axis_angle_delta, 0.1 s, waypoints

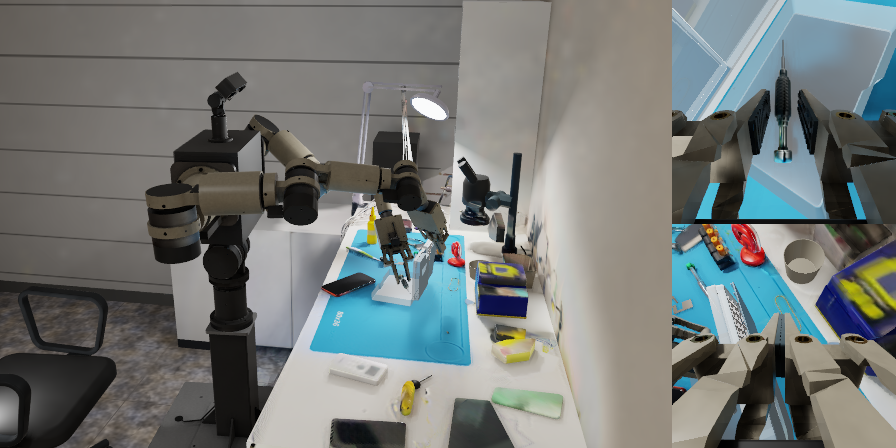R 635 -119 136, 34 47 -81, 81 -58 0, 0. L 534 -88 26, 28 -60 -75, -96 -23 -18, 23. Camera 518 -1775 800, -10 93 -34, 99 10 0

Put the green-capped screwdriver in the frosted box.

right position: 0.0 0.0 0.0; rotation: -0.80 0.58 -0.16 0.1
left position: 0.0 0.0 0.0; rotation: -0.15 -0.97 0.19 0.1; gripper: 2.3
